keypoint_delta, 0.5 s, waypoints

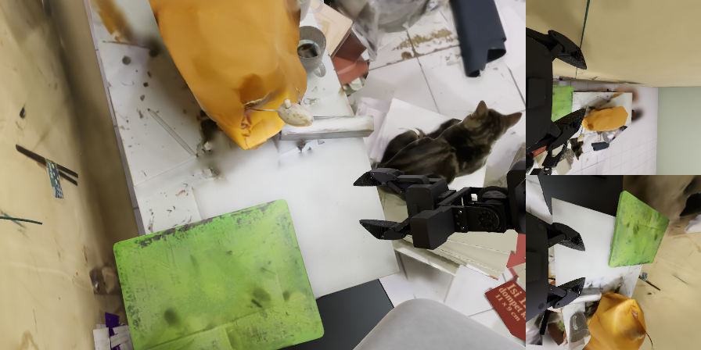R 176 934 192, -69 70 19, -19 -42 89, 66. L -293 369 159, -17 82 55, 95 0 30, 92. Camera 1029, 0 97 25, 100 0 0

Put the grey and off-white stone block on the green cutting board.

R489487589512504474520530495
